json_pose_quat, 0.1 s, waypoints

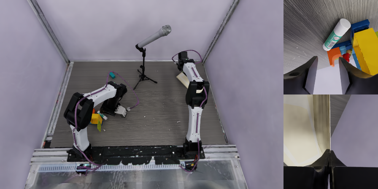R 528 -429 91, 33 -61 -72, 39 -60 70, 1. L 269 217 57, -12 33 -94, -93 30 23, 40. Camera -145 -3 951, 51 -3 -86, -2 -100 2
{"right": {"position": [0.528, -0.429, 0.091], "rotation": [0.368, 0.891, 0.253, 0.082], "gripper": 0.001}, "left": {"position": [0.269, 0.217, 0.057], "rotation": [0.045, -0.565, 0.805, 0.174], "gripper": 0.040}}

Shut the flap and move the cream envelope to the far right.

{"right": {"position": [0.542, -0.440, 0.056], "rotation": [0.373, 0.889, 0.247, 0.099], "gripper": 0.000}, "left": {"position": [0.270, 0.217, 0.058], "rotation": [0.046, -0.565, 0.805, 0.174]}}
